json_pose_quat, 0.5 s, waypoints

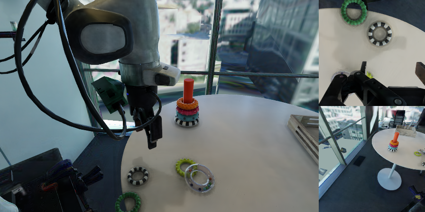R 398 -97 123, -1 0 -100, 16 99 0, 80. Camera 204 -418 428, 53 70 -48, 78 -62 -3
{"arm": {"position": [0.398, -0.097, 0.123], "rotation": [0.007, -0.078, -0.997, 0.001], "gripper": 0.080}}

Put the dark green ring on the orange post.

{"arm": {"position": [0.289, -0.157, 0.062], "rotation": [0.000, -0.070, -0.998, 0.001], "gripper": 0.081}}
